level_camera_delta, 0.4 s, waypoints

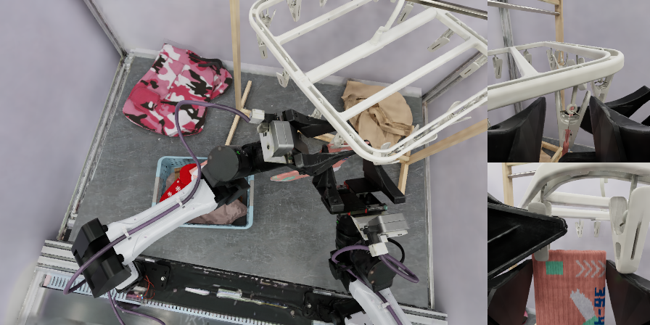R 191 455 156, -11 -63 77, 99 -1 13, 74. L 171 412 164, 86 -50 12, 14 0 -99, 43. Camera 858, 0 96 28, 100 0 0

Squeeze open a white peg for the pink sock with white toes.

R499496499501498500490 L501503501499500501503
